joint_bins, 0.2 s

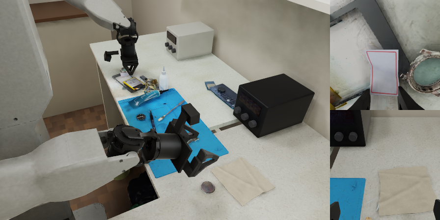R joints 31 -5 -2 125 -5 -27 0, 439 -247 130, 92 0 -38, 0 -100 0, 89. L joints 54 69 -92 -102 -66 -49 45, 447 378 16, 2 12 -99, 20 97 12, 26. Camera 170 -606 583, 33 72 -61, 91 -41 0

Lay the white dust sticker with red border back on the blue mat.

128 128 128 128 128 128 128 252 130 131 129 124 131 126 131 59
